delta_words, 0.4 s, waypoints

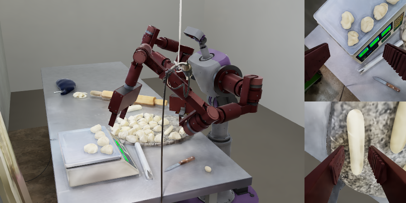R 175 768 1740, 1 100 -1, -91 1 41, 34. L -146 560 1317, -34 93 16, 42 0 91, 80. Camera 827, 0 34 94, 100 0 0

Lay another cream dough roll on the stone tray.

R up 21 tipaway 0 open 41 L left 3 up 1 tipaway 0 open 1
